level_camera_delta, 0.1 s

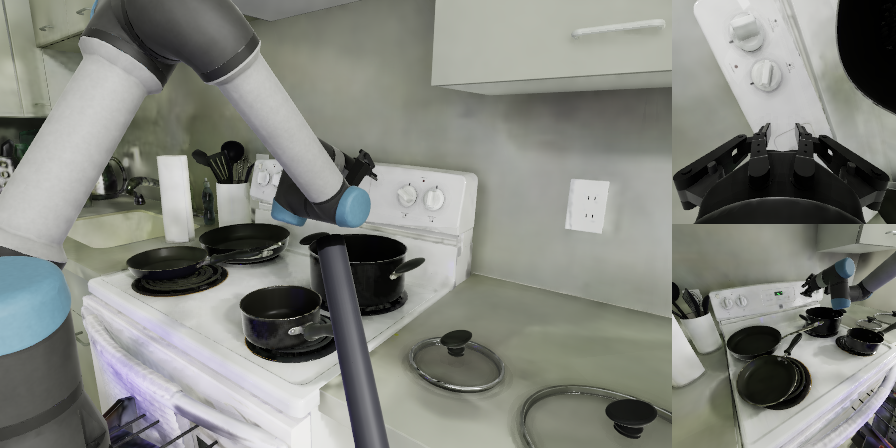R 80 146 1035, 57 38 72, -54 84 -2, 38. Camera 378, 0 24 97, 100 0 0

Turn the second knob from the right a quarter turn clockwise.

R402482558468480470501
